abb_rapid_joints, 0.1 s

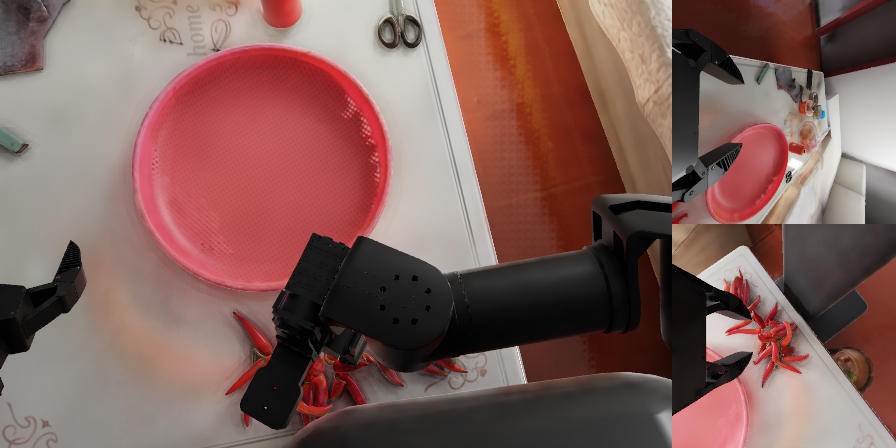R joints -38 -18 91 -105 46 34 87, 206 40 98, -15 0 -99, 59 80 -8, 57. L joints 30 11 22 -130 1 39 -34, 375 334 204, 79 -22 -57, -28 -96 -1, 94. Camera 151 33 971, 22 -4 -97, -19 -98 0
T_ROB_R: MoveAbsJ [-38.4,-18.4,90.6,-105.4,46.4,34.2,87.2], vmax, fine, tool0;
T_ROB_R: g_MoveTo 56.6;
T_ROB_L: MoveAbsJ [29.9,10.8,22.3,-129.9,1.2,39.3,-34.0], vmax, fine, tool0;
T_ROB_L: g_MoveTo 94.4;

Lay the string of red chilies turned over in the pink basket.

T_ROB_R: MoveAbsJ [-37.1,-15.5,92.0,-101.8,47.0,34.9,86.1], vmax, fine, tool0;
T_ROB_R: g_MoveTo 55.9;
